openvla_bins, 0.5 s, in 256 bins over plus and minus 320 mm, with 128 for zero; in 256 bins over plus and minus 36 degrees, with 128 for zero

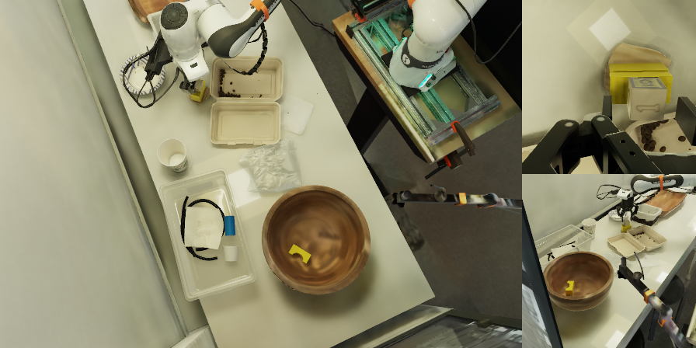R -205 -291 1319, 1 25 97, 30 -92 24, 57. Camera 1296, 0 -25 -97

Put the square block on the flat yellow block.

131 122 108 128 128 128 164
